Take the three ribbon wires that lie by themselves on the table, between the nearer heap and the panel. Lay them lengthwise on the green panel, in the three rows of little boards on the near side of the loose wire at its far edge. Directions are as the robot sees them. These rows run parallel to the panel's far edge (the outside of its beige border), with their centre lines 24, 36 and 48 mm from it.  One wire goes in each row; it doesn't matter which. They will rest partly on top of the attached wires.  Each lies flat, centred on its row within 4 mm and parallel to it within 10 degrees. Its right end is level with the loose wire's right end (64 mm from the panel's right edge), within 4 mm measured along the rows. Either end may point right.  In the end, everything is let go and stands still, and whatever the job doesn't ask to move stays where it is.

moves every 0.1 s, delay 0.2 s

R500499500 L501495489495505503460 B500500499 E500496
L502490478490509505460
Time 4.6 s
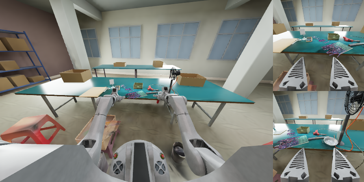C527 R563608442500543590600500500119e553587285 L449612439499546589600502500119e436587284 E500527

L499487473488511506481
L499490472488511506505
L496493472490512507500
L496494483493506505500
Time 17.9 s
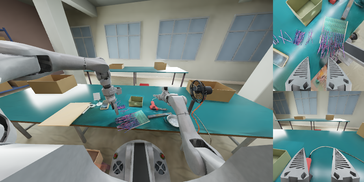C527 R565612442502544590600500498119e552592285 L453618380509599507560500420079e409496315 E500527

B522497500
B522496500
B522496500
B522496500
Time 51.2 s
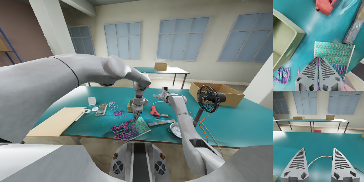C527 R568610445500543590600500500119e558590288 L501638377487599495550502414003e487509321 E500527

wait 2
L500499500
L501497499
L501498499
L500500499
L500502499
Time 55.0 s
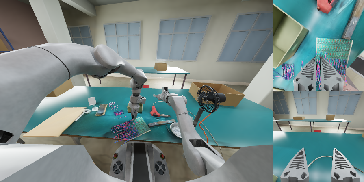C527 R568610445500543590600500500119e558590288 L495632378491600496547500412016e477498324 E500527

L466494509501505497500
L466495510501505497500
L465498509501505497500e462491503
L467499507501505497500e463494502
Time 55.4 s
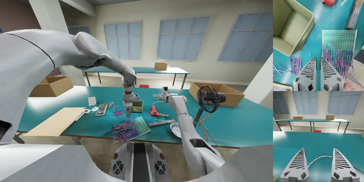C527 R568610445500543590600500500119e558590288 L479630382495600499539501408016e463491325 E500527

L471502504500503497500
L476503504501503498500
L481503504501503499500
L485503504
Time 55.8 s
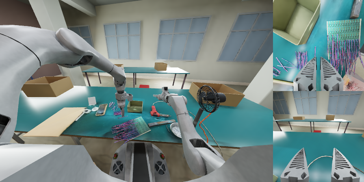C527 R568610445500543590600500500119e558590288 L469631384499600500534501406016e453489326 E500527

L487503502500502499500
L489502502
L491502501
L494501501500501500500
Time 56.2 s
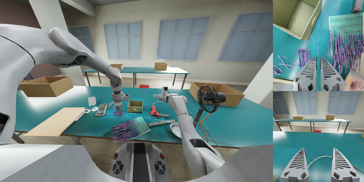C527 R568610445500543590600500500119e558590288 L465632385500600501532501405016e450489325 E500527

L495503501
L497505500
L497507499
L497508500
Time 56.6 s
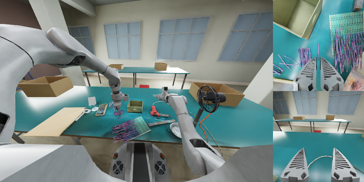C527 R568610445500543590600500500119e558590288 L464633385501600501531500405016e448490326 E500527

L497505501
L497503501
L497501502
L497501502
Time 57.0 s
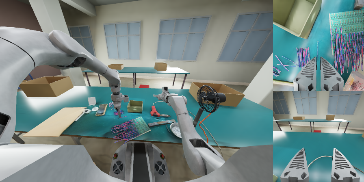C527 R568610445500543590600500500119e558590288 L464634385501600500532500405016e448491326 E500527

L497501501
L497501501
L498501501
hold
hold
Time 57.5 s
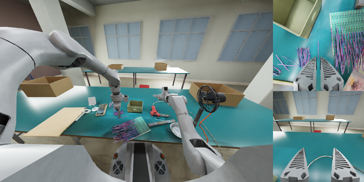C527 R568610445500543590600500500119e558590288 L463634386500600501531501405016e448491326 E500527

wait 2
L499504499
L498508499500501500500
L497508499
L497506500
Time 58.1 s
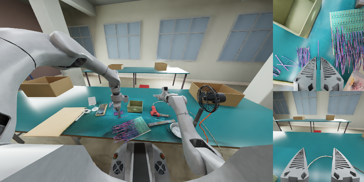C527 R568610445500543590600500500119e558590288 L463636385500600500531500405016e449492326 E500527

L498505500
L499506500
L499505501
L499504502
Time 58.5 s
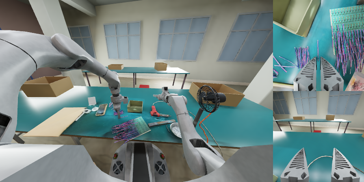C527 R568610445500543590600500500119e558590288 L462638385500600500530500405016e448493327 E500527

L499503502
L500503501
L500502501
L500502501500500500495
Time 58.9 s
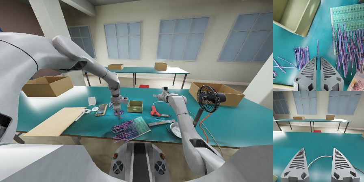C527 R568610445500543590600500500119e558590288 L462639385500600500530500405016e448494327 E500527

L500502501500500500495
L500502500500501500495
L501502499500501500495
L501502498499500499495
